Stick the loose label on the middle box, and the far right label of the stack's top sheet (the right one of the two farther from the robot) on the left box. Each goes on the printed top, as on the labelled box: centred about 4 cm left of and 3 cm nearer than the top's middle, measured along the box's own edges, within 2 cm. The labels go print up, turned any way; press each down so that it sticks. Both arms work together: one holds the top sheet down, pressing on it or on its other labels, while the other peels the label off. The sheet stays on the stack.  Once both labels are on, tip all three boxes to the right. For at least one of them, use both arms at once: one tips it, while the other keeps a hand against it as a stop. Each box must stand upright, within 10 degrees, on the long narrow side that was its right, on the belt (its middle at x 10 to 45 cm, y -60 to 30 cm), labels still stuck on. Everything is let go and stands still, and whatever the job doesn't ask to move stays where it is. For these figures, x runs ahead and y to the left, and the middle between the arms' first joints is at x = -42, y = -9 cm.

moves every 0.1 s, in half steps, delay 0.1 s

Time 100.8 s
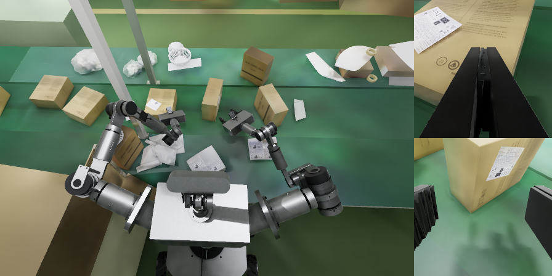C561 R526757428457553574582487556071e601757332 L440774452468552579595511531000e421678384

L500510494
L500508494
L504504496497504503500
L508504497496506507500
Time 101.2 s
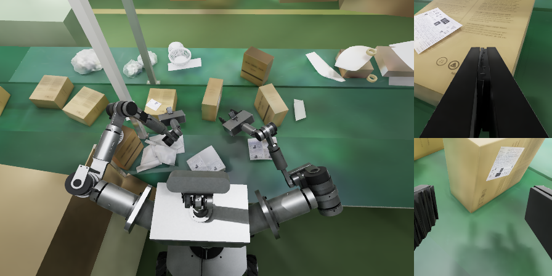C561 R526757428457553574582487556071e601757332 L440774452468551580595511530000e421679384

L506504497496502504500
L506504497497502503500
L506504497497504506500
L508504497497506506500
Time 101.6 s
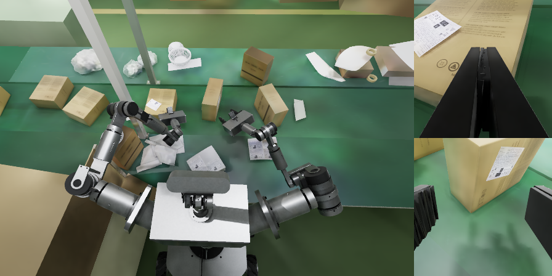C561 R526757428457553574582487556071e601757332 L440774452467551580594516529000e422679384

L508502497497506506500
L506504497496504504500
L506504497496502504500
L506502497
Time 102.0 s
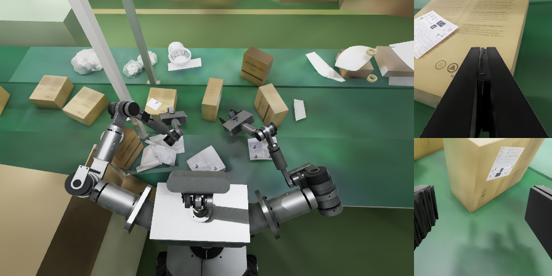C561 R526757428457553574582487556071e601757332 L442774452467551580594521525000e424678383

L507504499497504503500
L506504497497504506500
L506504497499504504500
L507504499497504503500
